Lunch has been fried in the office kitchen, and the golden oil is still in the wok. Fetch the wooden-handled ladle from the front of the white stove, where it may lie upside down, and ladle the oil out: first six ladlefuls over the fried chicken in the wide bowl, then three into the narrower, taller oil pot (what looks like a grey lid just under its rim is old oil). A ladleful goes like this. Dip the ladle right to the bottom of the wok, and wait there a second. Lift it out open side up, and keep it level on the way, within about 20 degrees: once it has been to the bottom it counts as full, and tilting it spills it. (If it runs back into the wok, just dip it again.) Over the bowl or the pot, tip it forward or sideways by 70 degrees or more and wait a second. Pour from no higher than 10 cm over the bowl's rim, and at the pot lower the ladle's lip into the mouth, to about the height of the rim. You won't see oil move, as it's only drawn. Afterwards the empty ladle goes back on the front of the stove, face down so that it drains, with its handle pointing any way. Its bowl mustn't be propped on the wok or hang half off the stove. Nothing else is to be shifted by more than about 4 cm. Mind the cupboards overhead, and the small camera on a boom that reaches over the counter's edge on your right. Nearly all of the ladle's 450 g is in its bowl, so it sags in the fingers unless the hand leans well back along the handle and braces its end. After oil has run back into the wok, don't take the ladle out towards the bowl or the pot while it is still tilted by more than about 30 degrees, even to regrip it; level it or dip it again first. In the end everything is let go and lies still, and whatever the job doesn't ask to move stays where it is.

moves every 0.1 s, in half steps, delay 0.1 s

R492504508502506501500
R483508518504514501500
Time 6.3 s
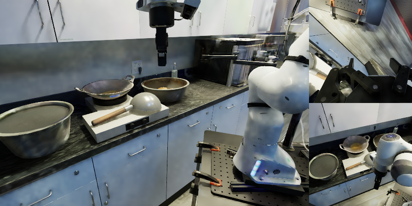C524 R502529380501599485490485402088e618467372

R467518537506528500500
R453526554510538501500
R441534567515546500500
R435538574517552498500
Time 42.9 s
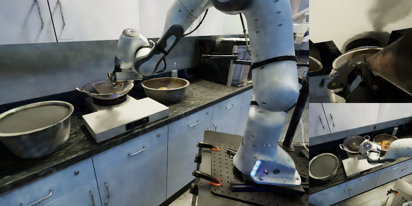C524 R443571480466580550412492453031e559474401

R559338526506508502490
R579360531506510500490
R591388532506512500490
R595416531504512499490
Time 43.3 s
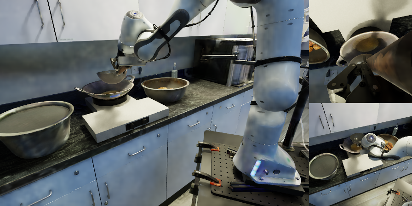C524 R451552485468579553410492457031e567470396

R573442521504510499490
R574456524504510499490
R577462529504510501490
R588462536506512502490
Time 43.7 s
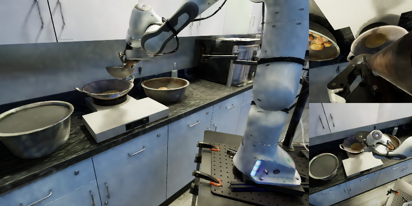C524 R460549488471579554408493461031e573467393

R572460532506510502490
R574464534508510502490
R576468535508510502490
R582474540510510503490
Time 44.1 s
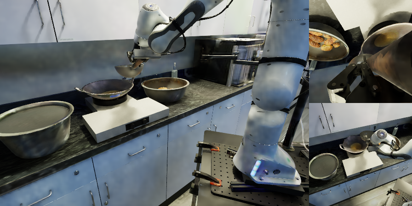C524 R473549494475579556406493468031e577466392

R566472534509508504490
R567476536511508505490
R568482539511510507490
R576488543511512507490
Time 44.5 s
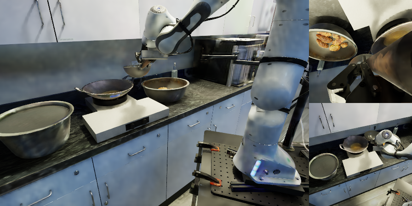C524 R483551499478579558404494472031e580465391

R561484535509510504490
R561488537509510504490
R561490537511510505490
R567494543511510505490
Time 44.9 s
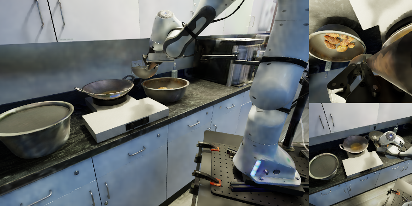C524 R494555504482578560403494477031e582465391

R557490536511508505490
R558494538510508503490
R560496541510508501490
R564502546511508499490
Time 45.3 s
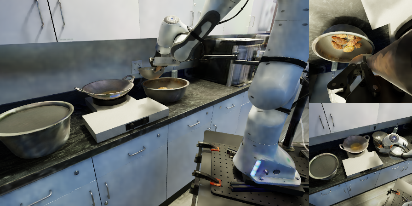C524 R504560508485577562402496482031e584465392

R549496540511506499490
R552500545510504492490
R554504547512502487490
R561508551513502481490
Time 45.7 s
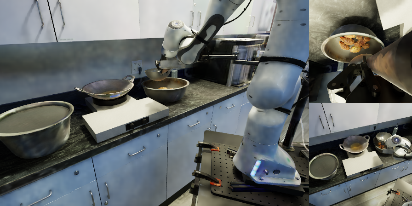C524 R513564512490577563401501484031e584465394

R565506552512500470490
R565500552513496460490
R556486548513492452490
R544472547514488448490
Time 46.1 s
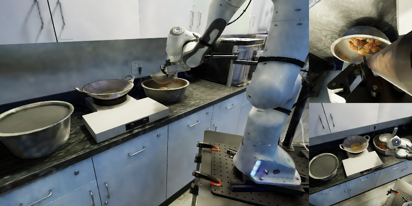C524 R523570515500577564403514483031e583466396

R533460546512486445490
R524454543513486443490
R514450541513484443490
R510450540513484443490
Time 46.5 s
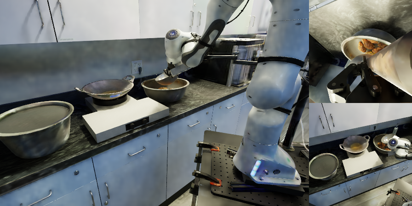C524 R530571518515574566411539476031e582466397

R508448539513482443490
R508446539513484443490
R506442541513482443490
R504440540511482443490
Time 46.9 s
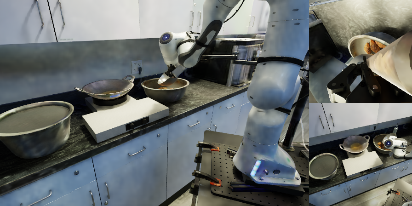C524 R534569519529567569430563468031e579467398

R500438539510482445490
R500436539512484445490
R498434541512482445490
R496434540513482443490
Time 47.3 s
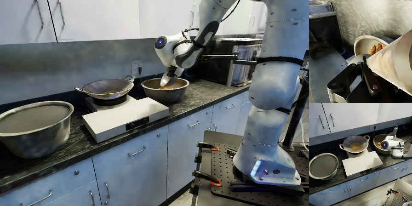C524 R536567521538558572452579461031e577468399

R492436537513484450490
R490438537514486456490
R487438534512488462490
R487438534513490466490
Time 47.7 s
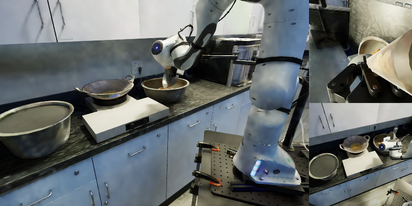C524 R537565523543551575472586458031e575468400

R487440532513494474490
R486444529515496483490
R487446527515500490490
R487448526514500493490
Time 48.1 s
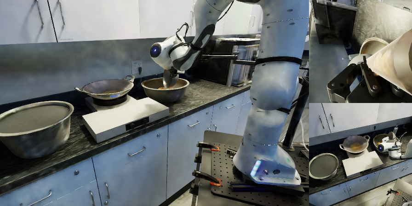C524 R537563524545546577483588456031e574469400

R488448524514500493490
R488448524516500496490
R489456520513500497490
R490472514509502498490
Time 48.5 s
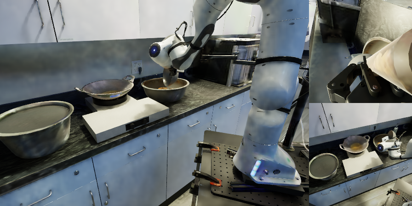C524 R536560525545543578485590459031e574469400

R496488507
hold
R502506501
R502506499
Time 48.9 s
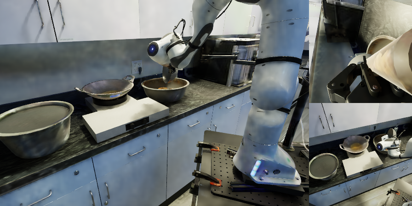C524 R535557527546540579486591462031e573469400

R502504499
hold
hold
hold
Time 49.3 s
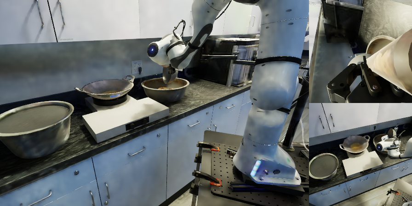C524 R535557527546540579485591462031e573469401

hold
R495492495500500508490
R490486491500502515490
R474472481499506527490
R457462468496508538490
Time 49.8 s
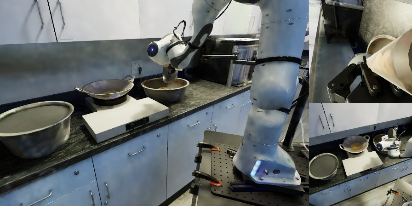C524 R534556527546540579482591464031e573469400

R437456456494506548490
R425454449493504552490
R436462454493502544490
R432468453491502541490
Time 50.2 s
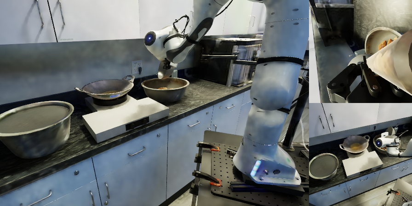C524 R525550521539550577461585464031e576467396

R427472454491502541490
R420474452491500543490
R409474451491498541490
R406472450489498541490
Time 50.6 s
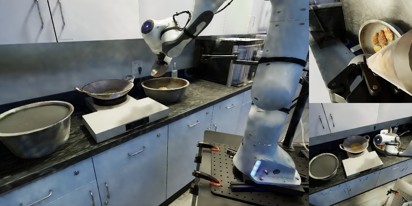C524 R515546515531559575446575463031e578466393

R404472450489498541490
R421478461491496533490
R421480463491496533490
R419484462491496535490
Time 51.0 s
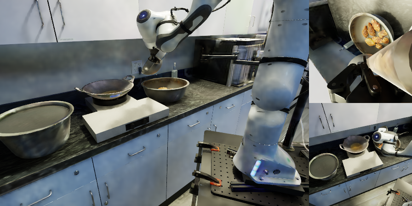C524 R504543509522565573435565461031e578466391

R408482457488496536490
R421482463492496531490
R417484462489496532490
R411488460489496534490
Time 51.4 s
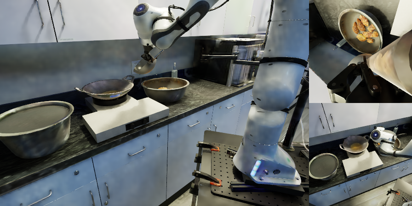C524 R493541503513570570427554459031e578466390

R404490458488496536490
R416490465490496530490
R412496466489496532490
R405502467489498534490
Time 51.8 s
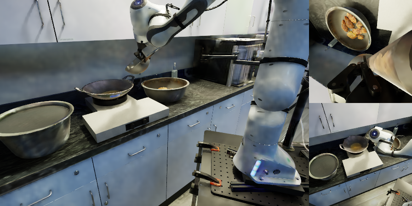C524 R484541497504574567421544457031e577466390

R396508464486498538490
R408506472487498532490
R406510471487496532490
R404514472487496534490
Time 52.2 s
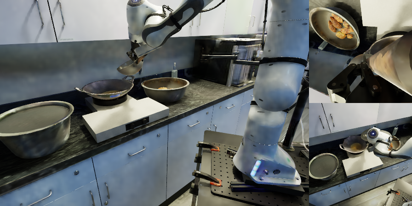C524 R472543491493577563415529455031e575466391

R395518468486496536490
R410514474488498530490
R412524475488498530490
R411532476488498530490
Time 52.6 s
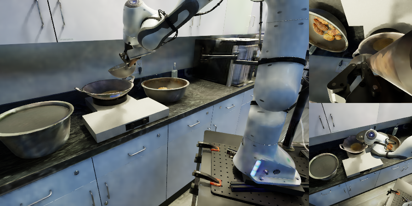C524 R461547486484579559413516454031e571468393

R408542474486498531490
R422534481488498528490
R429546485489498524490
R437554489490498522490
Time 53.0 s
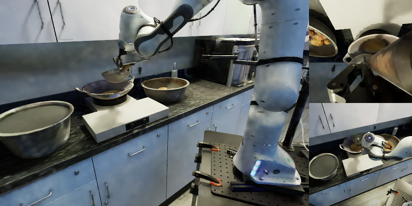C524 R453554482477580555411506454031e567469395

R439566490490498522490
R448554493493496519490
R459554498496496515490
R468546504498496514490
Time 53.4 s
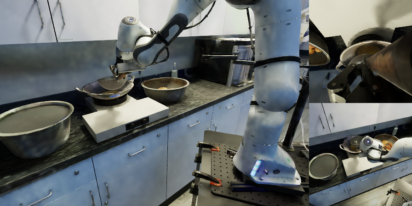C524 R447565479472581551411498454031e562472398

R473538507501498513490
R478532506501498513490
R478526506501498513490
R480510505501496511490
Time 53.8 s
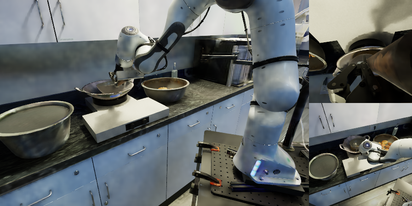C524 R445574479471581551411496455031e558475400

R482506506501496511490
R484502506502496509490
R486502507502496509490
R486504507500496508490
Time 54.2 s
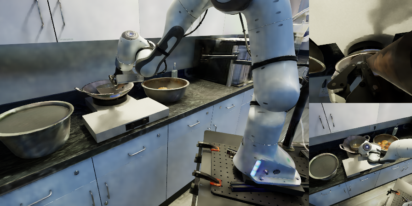C524 R445577479470581551411496455031e557476401

R486506507500496508490
R488510507500498508490
R488510507500498508490
R490508508500498508490
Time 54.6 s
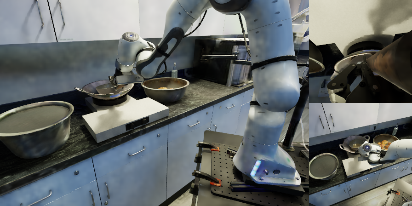C524 R444578479469580551411495454031e556476401

R490506508498498508490
R492504506498498506490
R492504506498498506490
R492504506498498506490
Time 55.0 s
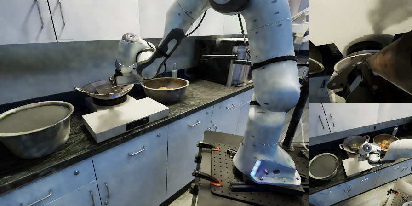C524 R444578479468580551412495454031e556476402

R492504506
R495502503
R496500501
R497500497
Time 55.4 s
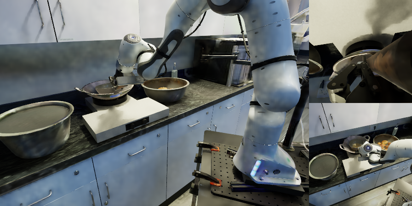C524 R444579480466579551412493453031e555477402

R497500497
R497500497
R497500497
hold
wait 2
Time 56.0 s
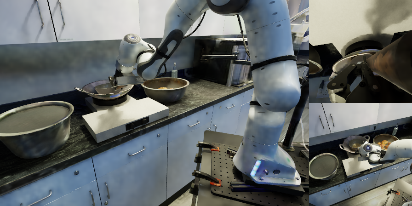C524 R443579480466579551412492453031e555477402

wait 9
R500494500
R500488500
R501484498
R502478499
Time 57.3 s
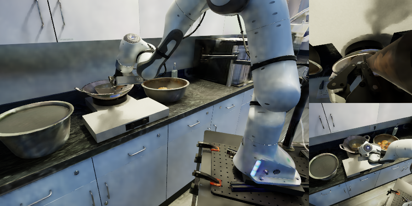C524 R443578480466579550412492453031e555477402

R502474499
R502470499
R502468499
R504464499
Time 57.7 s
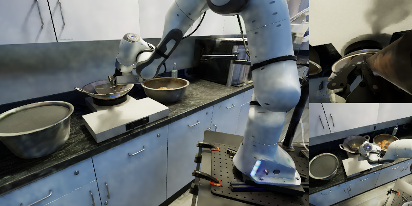C524 R442578479466580550412491453031e555477402

R506462502
R510460503
R511446505
R514432504
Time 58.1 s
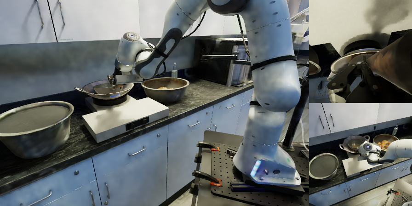C524 R442577479465580549412491453031e556476401

R519404507
R525380509505504497490
R549358519505506497490
R569344527505510497490
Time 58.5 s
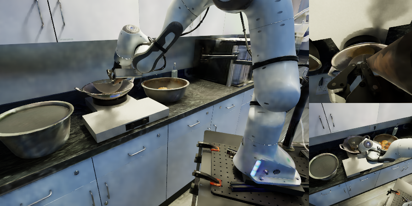C524 R442566480465580550412490453031e560474399

R591366532505512497490
R602394535505512497490
R607422533505512497490
R590454520503510497490
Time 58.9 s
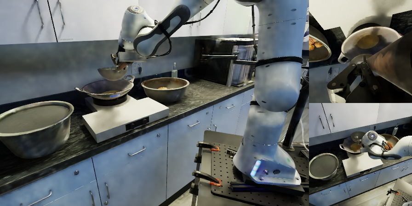C524 R452549486468578553410491458031e568469395

R592470520502510499490
R597476524502512499490
R608476531504512499490
R591476524504510499490
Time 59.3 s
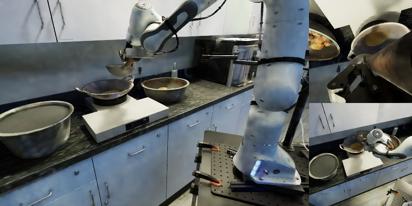C524 R462547491471578555407491463031e573467393

R593478525506510500490
R594484527506510500490
R603488533508512500490
R586486527508510502490
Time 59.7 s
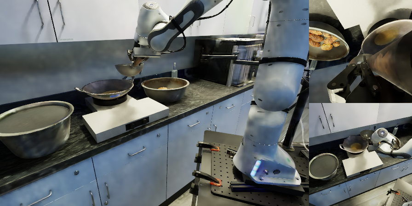C524 R472547495474579556406492468031e577466392

R587492529510510503490
R588496527509510504490
R593502531509512504490
R579498523507510504490
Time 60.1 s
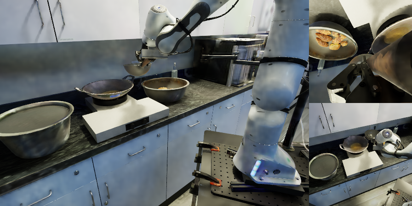C524 R484550502478578559404492473031e580465392

R580502525508510502490
R580506525508510502490
R587512531508512502490
R574506524508510502490
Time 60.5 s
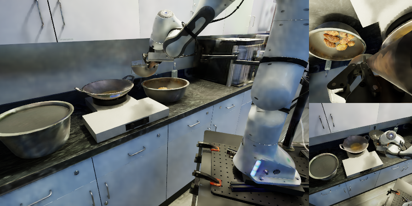C524 R493554506481577560403493478031e582465392

R576510526508508500490
R576512526508508500490
R581518532509508498490
R568512526509508498490
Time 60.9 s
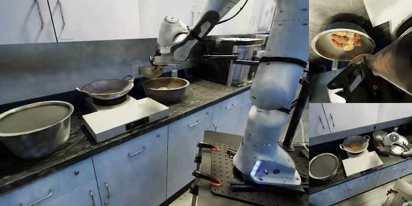C524 R504559511485576563402495482031e583465393

R569516529508506492490
R570520531508504486490
R577524537509502480490
R579520537509500467490
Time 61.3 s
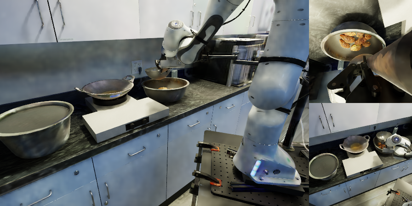C524 R514564515491576564401502484031e583466395

R581514536509496457490
R570500531509494449490
R558486530510490445490
R548474529510488445490
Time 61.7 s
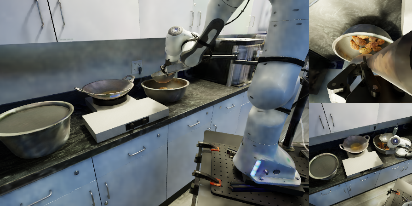C524 R525569518505576565404523481031e582466397

R537468526511486443490
R531464525511484443490
R527462524511484443490
R527460524509484442490
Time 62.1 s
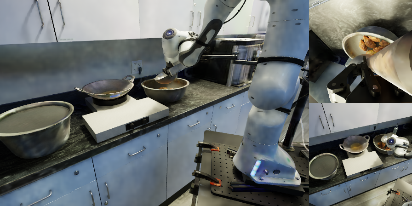C524 R529569520519572567415547474031e580467398

R526456526509484442490
R524454525509484442490
R522452525511484441490
R520450526511482441490
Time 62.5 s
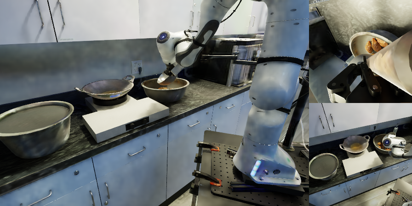C524 R532567521529566569431564467031e578467399

R518448525511482441490
R516446525509482442490
R514444526511484443490
R510444523511486449490
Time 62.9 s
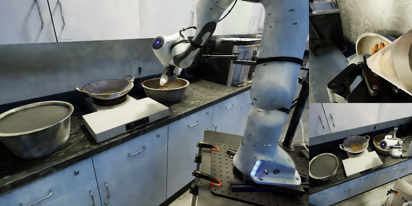C524 R534565523538557573454580461031e575468400

R508446523512488456490
R506448522511488459490
R507448520512490464490
R508450519512494472490
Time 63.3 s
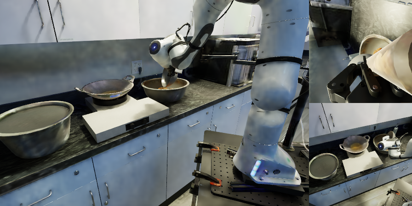C524 R535563524543548576476588458031e573469400

R506454516513498483490
R504456516513500489490
R505456514513500491490
R505456514513500491490
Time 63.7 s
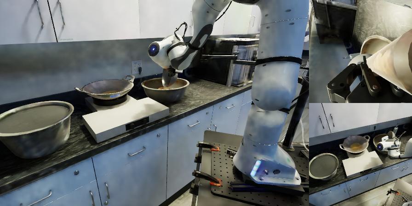C524 R535562525544547577481588457031e573469401

R505456512512500493490
R506464510512502495490
R505474505509502498490
R504486501
